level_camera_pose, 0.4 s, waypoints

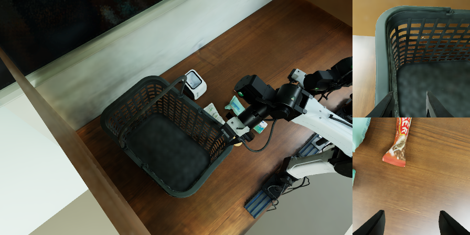R 494 846 536, -35 89 29, 62 -1 78, 48. L 134 675 251, -68 59 -43, -62 -16 77, 30. Camera 1011, -1 89 45, 100 1 0
R623712384465589529562499578048 L533669313432559457438484577030

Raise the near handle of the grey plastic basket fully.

R623712384465589529562499578049 L534673304446571455429489569030
